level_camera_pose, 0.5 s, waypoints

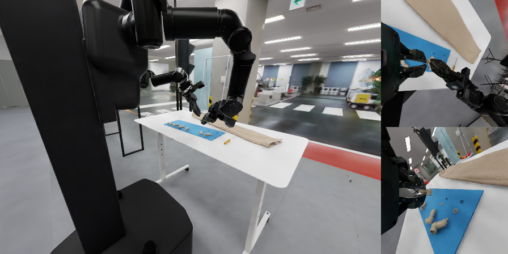R 84 278 928, -34 48 81, -46 66 -59, 15. L 54 247 952, 35 76 -54, -50 -34 -80, 7. Camera 361, 0 33 94, 100 0 0
R521569482466548581454566441015 L514562488535576446450466420007

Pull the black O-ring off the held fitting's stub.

R520570482466548581454566441000 L514566492538581456449479417005
